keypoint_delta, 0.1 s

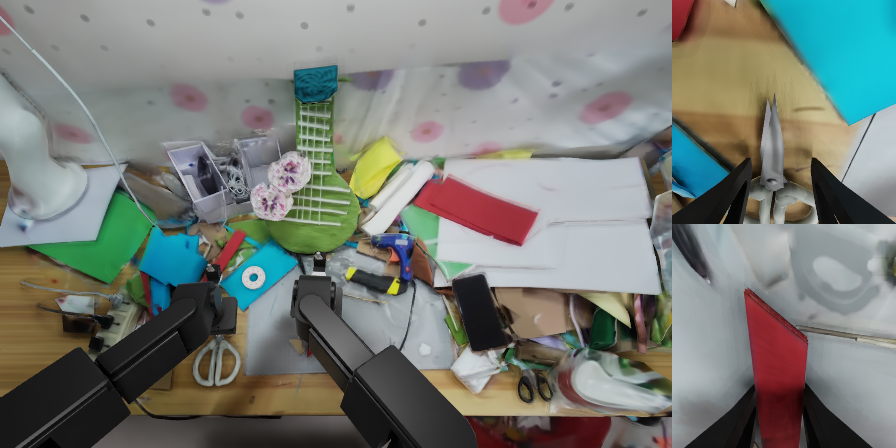R -33 824 179, 0 100 1, 100 0 -5, 32. L -242 820 143, 1 99 -13, 100 0 9, 45. Camera 836, 1 90 43, 100 -1 0

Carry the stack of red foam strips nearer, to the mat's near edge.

R501485496508501499495500500 L492464499504502510495503513
